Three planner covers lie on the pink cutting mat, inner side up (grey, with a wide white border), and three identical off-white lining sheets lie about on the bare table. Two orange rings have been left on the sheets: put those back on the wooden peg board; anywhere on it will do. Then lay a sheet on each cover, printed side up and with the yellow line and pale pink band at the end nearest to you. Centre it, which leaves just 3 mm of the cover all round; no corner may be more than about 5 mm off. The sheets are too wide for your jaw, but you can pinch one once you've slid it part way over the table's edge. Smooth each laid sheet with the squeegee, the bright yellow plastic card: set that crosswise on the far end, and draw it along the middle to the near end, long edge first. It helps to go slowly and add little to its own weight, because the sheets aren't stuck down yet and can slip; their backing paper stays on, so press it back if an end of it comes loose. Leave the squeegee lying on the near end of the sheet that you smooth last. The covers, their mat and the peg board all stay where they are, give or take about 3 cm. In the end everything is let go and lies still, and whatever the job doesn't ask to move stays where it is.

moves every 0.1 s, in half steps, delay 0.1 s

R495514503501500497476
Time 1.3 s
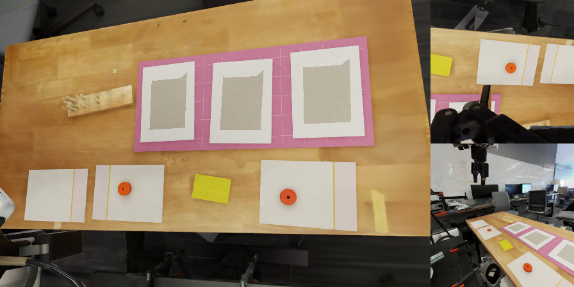C573 R417584234474596493404474487085e453506120

R490526507501502497476
R477562516503504493478
R463594524503506491488
R449628532503510486500
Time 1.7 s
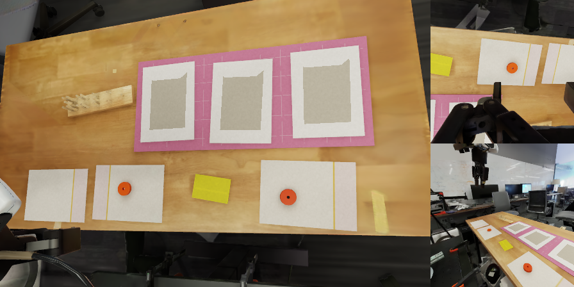C573 R415590235477597494404476487060e452505123

R440648536502512484500
R436660541502512484500
R435662543503512483500
R436664545503512483500
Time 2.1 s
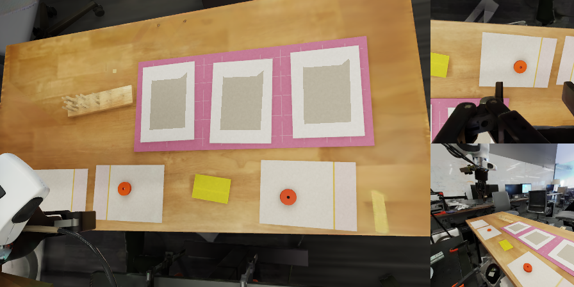C573 R406612240484599496402484492061e448503136

R438662544502512482500
R439664546502512482500
R439664548502512482500
R439652548502510484500
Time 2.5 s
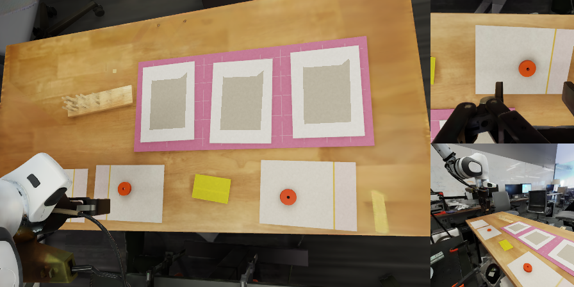C573 R397639245495600499400495498061e441504160

R438640551501510487500
R446608546502508492500
R457580541501508494500
R473546532502506496500
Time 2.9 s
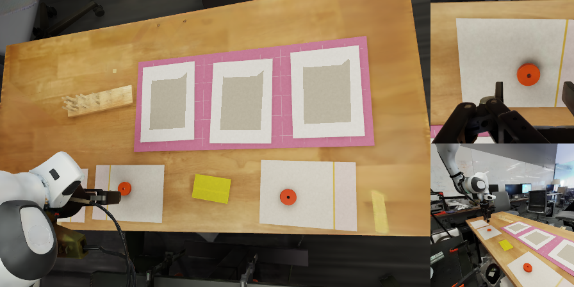C573 R390656249499600499400499501061e436508177

R486520526
R494504521
R498496516
R499496513
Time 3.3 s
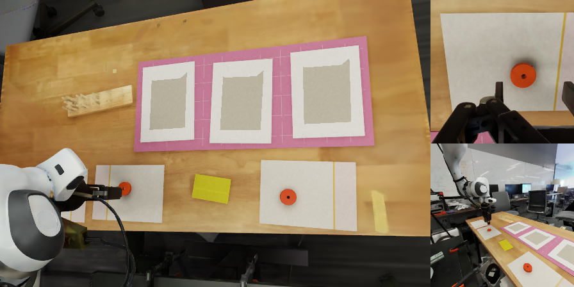C573 R389657251500600499400500502061e435510182

R501498509
R501500504
hold
hold
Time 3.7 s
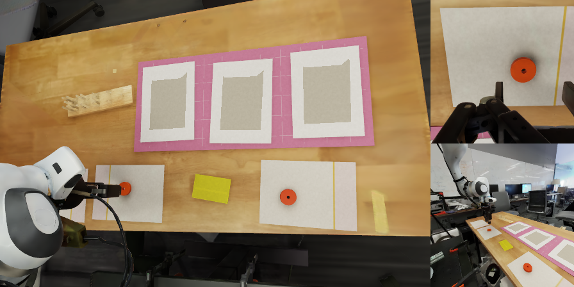C573 R389657252501600500400501502061e435510182

hold
R500510500
R499520503
R499542503
R499562506
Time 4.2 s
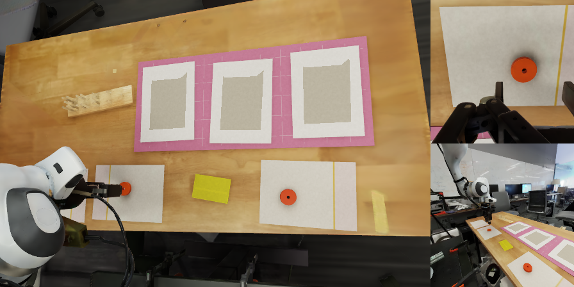C573 R389659252501600501400501502061e434512184

R497574507
R497578507
R494568506
R494556506
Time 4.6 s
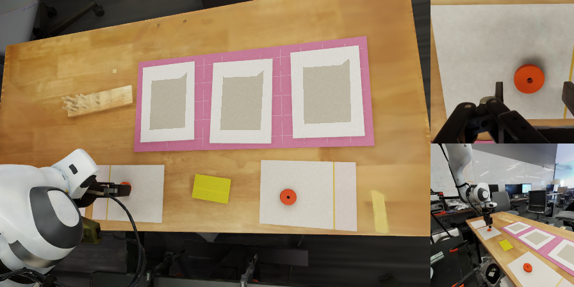C573 R390669252501600500400501502061e432516190

R494536506
R496524505
R496510505
R498504504
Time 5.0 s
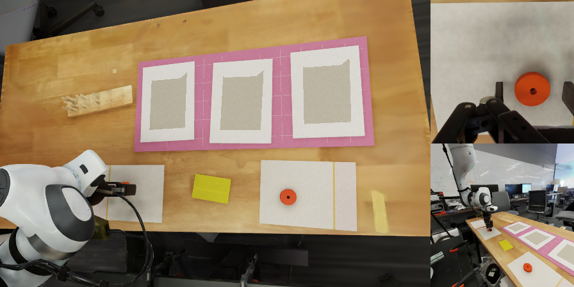C573 R389674253501600500400501502061e430519195

hold
hold
hold
hold
R500500500500500500460
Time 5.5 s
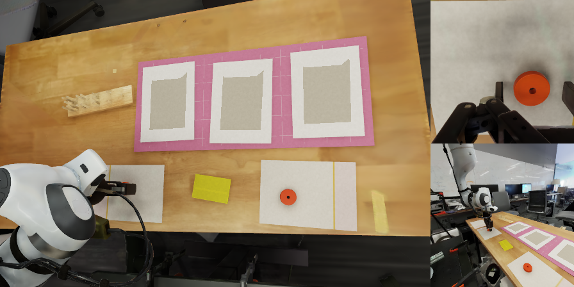C573 R389674253501600500400501502061e430519195

R500500500500500500460
R500500500500500500460
R500500500500500500460
R500500500500500500460
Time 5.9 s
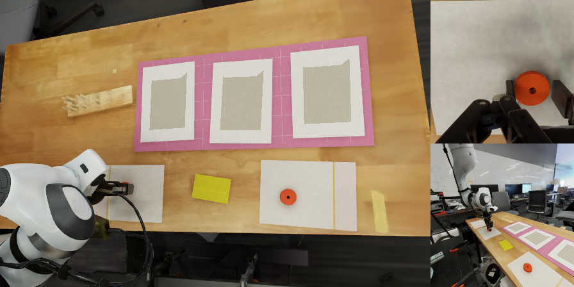C573 R389674253501600500400501502036e430519195

R500500500500500500465
R500500500500500500465
R500500500500500500465
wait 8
R500488500
R501476502
R519448504
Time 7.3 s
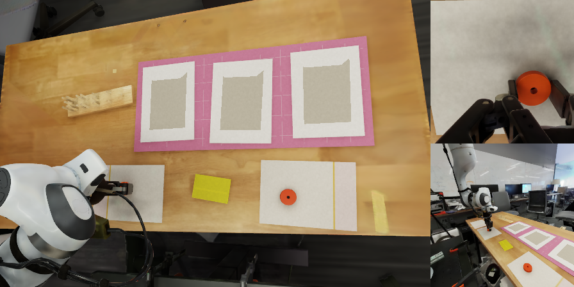C573 R389674253500600500400500502036e430518194

R537420504
R578396508
R613382506
R646384506
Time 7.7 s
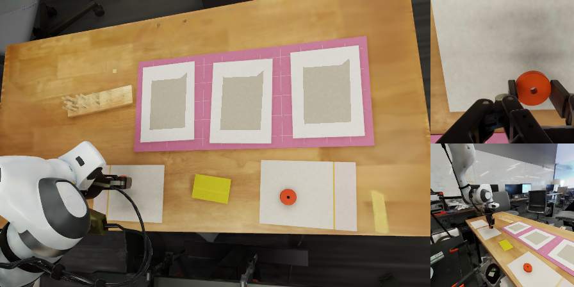C573 R398662260501600502400501504036e436513188

R663392502496496501490
R670406499496496501490
R673418500494496502490
R671428501495496503490
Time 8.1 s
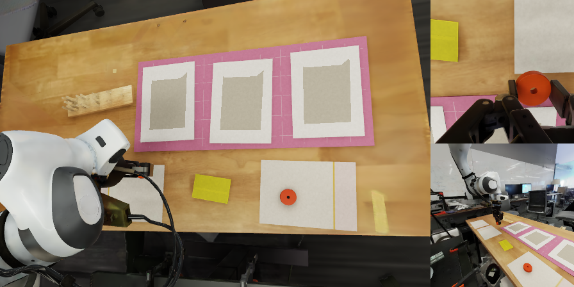C573 R421651265502600502400502504036e443508179

R669432505495496503490
R666434507495494503490
R661434510496494505490
R658432517496494505490
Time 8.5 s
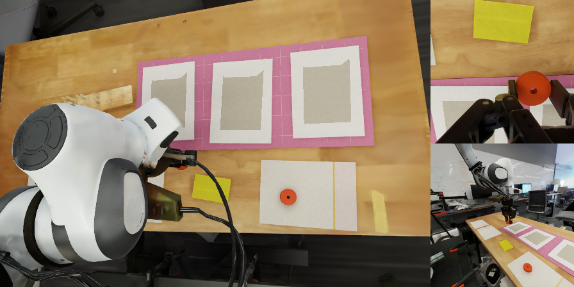C573 R449642268503600502400503504036e449506173

R656430521496496508490
R654432525496496508490
R653434528496494508490
R651436531496494508490
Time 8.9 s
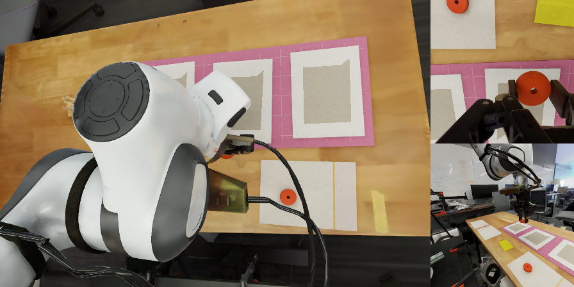C573 R475632272504600502400504505036e453505172

R651440536496494508490
R650444541497494509490
R653448545497494509490
R643454544497494509490
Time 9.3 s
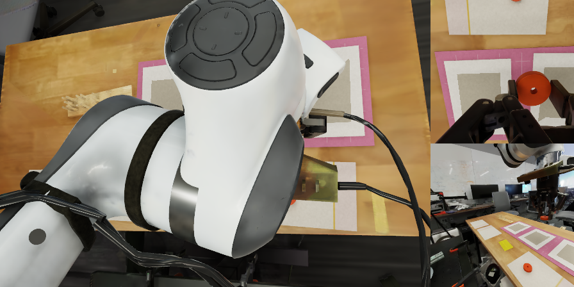C573 R504621277505600501400505505036e459507175

R633458544497494509490
R598468538498492511490
R567478535498492511490
R529488526498492511490
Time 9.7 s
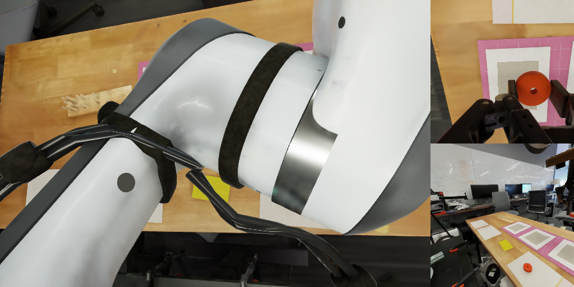C573 R521616281505600500400505505036e463510180

R503496519498492511490
R489498512501494512490
R484498508501494512490
R483498504501494512490
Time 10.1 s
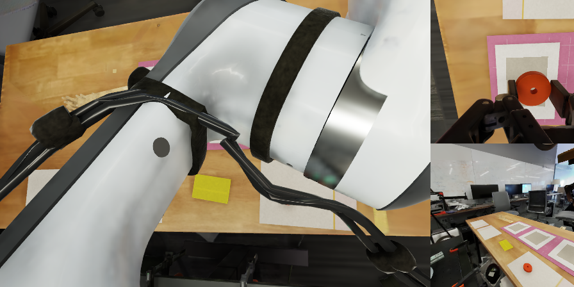C573 R524616283505600500400505505036e465512183

R482498502501494512490
R488498503501494509490
R494498502501496504490
hold
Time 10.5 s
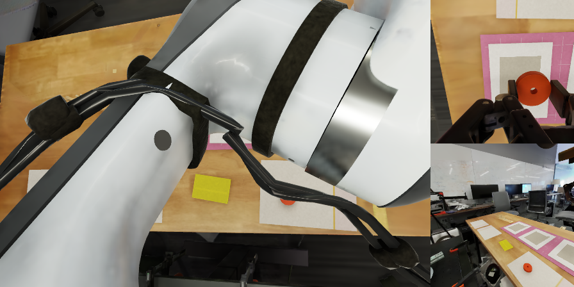C573 R522615283501600500400501503036e465512183

hold
hold
hold
hold
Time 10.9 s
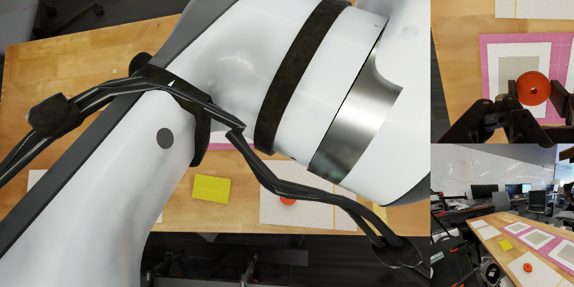C573 R522616283500600500400500502036e465512184

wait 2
R483504504500504500490
R467508505500508500490
R425516514500520500490
R387524518500532500490
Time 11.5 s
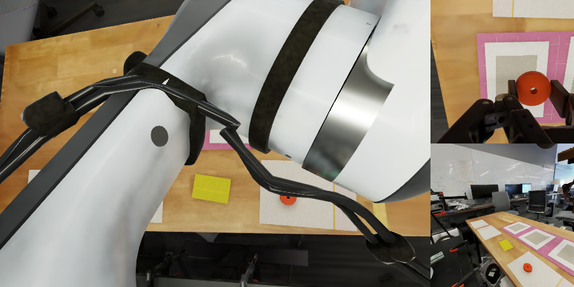C573 R519616285500600500400500504036e464512184

R347534523500542500490
R326536525501548497490
R318536523502550496490
R320534519504552495490
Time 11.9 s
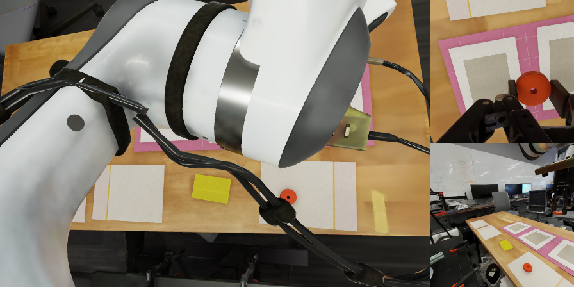C573 R491622291498600498404498527036e459512186

R325532516506552494490
R330532515506552494490
R331532514503552493490
R335534516503552493490
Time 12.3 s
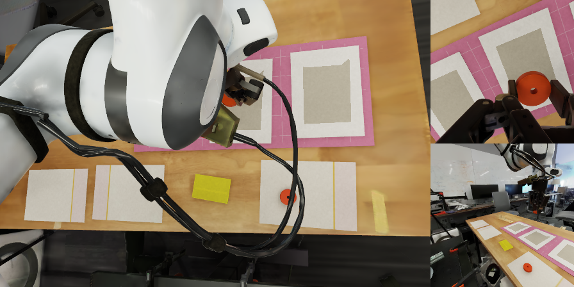C573 R466627295497600499412498547036e453512187

R337538522503552493490
R339544526503552493490
R340544530502552492490
R340544537503552491490
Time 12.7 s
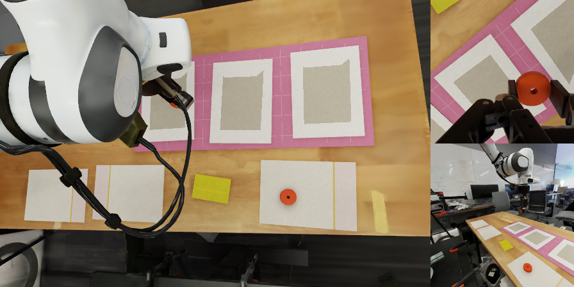C573 R435632298497600498428499570036e444515192

R338542546503552491490
R338542549504552492490
R336544550504552492490
R337544551504552492490
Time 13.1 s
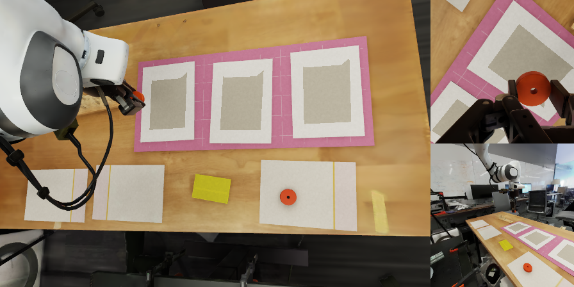C573 R412637302497600498445500583036e437520197

R334544551503552493490
R334544551502552492490
R336544550502552492490
R336546550502550492490
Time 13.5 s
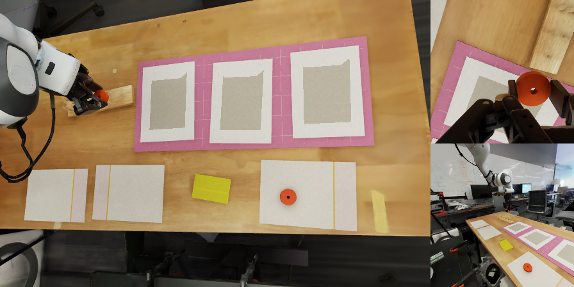C573 R385643307497600499467500594036e426529204

R352550548502542492490
R365554547502536492490
R394556542502524492490
R416556540503516493490
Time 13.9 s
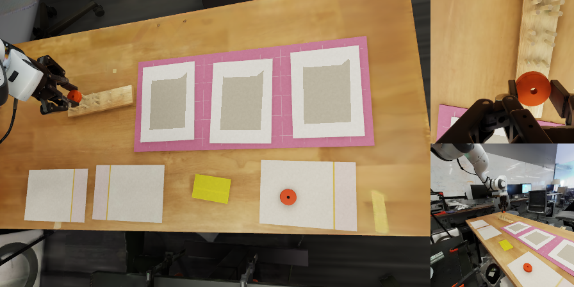C573 R363650311498600499483501599036e416542210

R442546532501510494490
R460534527502508496490
R476518518502508496490
R484506513502506496490
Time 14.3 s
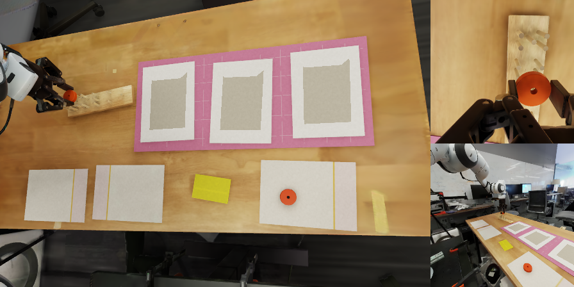C573 R356656314498600499486501599036e411553213

R490500507502506496490
R492498503502506496490
R496498501502504496490
R496500498501504494490
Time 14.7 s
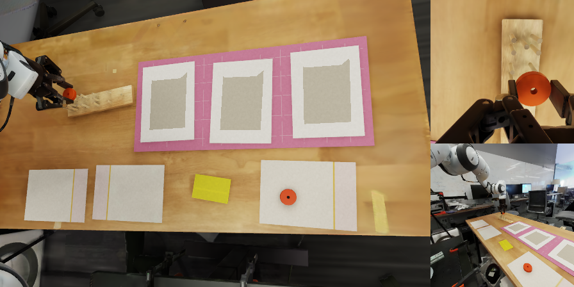C573 R356656315498600499487501599036e410555214

R496500498501504494490
R496500498
hold
hold
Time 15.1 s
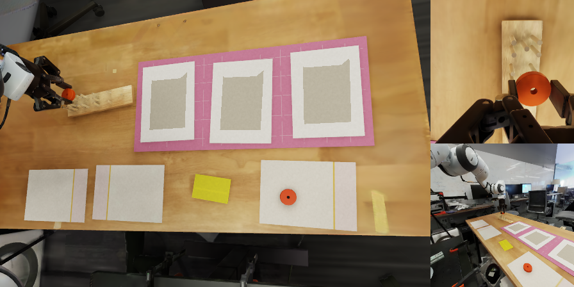C573 R355656315501600500488500599036e409555214

R504500502
R504500502
hold
hold
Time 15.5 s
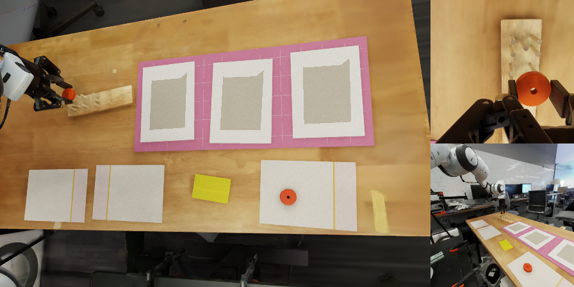C573 R355656315501600500489500599036e409556213

hold
R501506497
R502510496
R503520493501498502490
R504530492501496502490
R503536493
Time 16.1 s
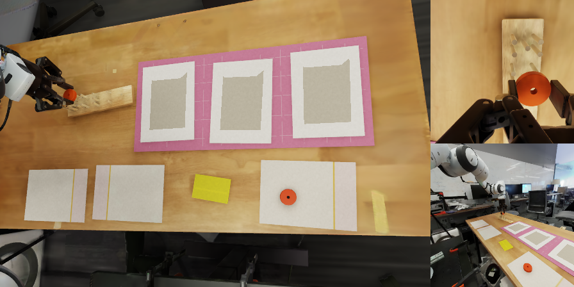C573 R355658314501600499489501599036e409556214

R503538493
R502530496
R501522497
R499512498
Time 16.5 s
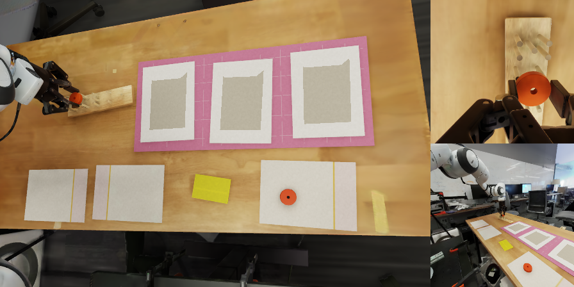C573 R356663314502600499489501599036e408558214

R499506498
hold
hold
hold
hold
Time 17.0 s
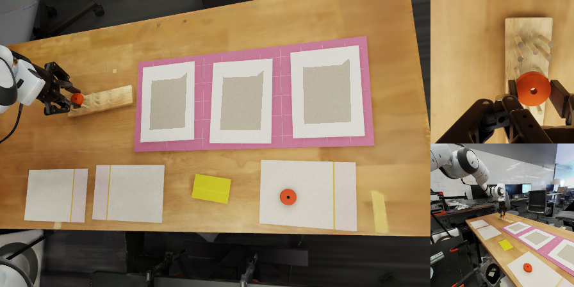C573 R356663314502600499489501599036e408558214

R499502496
R501500494
R502500492
R502500492
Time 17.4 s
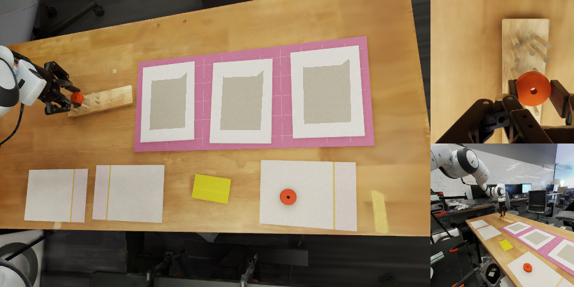C573 R356663315501600501487499599036e409558214

R502500492
R502500492
R501500494
hold
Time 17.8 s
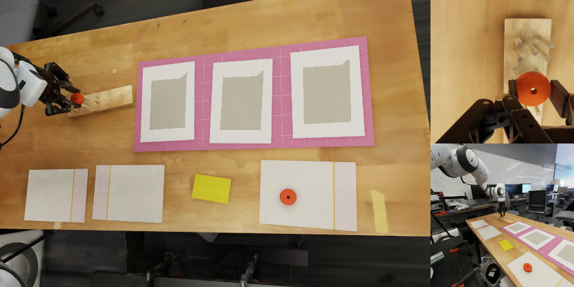C573 R356663314500600501487499599036e409557214

hold
hold
hold
R499500498499500498521
R499500498499500498521
